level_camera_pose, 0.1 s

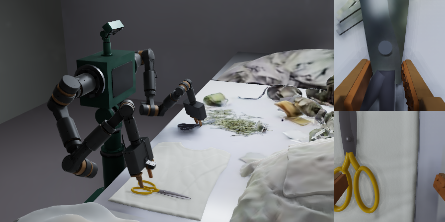R -79 718 1206, 24 97 -10, -37 0 -93, 72. L 188 800 1978, 27 94 21, 62 0 -79, 23. Camera 815, 0 34 94, 100 0 0
R480680552524597490463500407072 L547700745527594521562500421023

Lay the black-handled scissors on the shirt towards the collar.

R481680552524597491463500407072 L547695744526594521561500421000
